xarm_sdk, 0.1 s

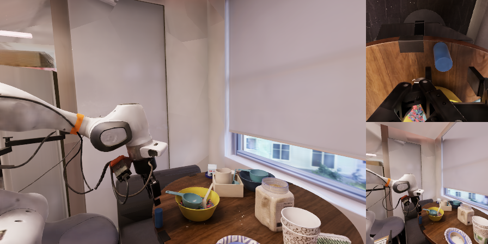R 364 28 105, 21 2 -98, -6 100 0, 52. Camera 203 -564 437, 42 90 -10, 90 -43 -2
arm.set_servo_cartesian([363.9, 28.0, 105.5, 179.8, 12.0, -176.4])
arm.set_gripper_position(504)

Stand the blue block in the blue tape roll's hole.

arm.set_servo_cartesian([367.8, 27.1, 95.7, 179.8, 12.0, -176.2])
arm.set_gripper_position(505)
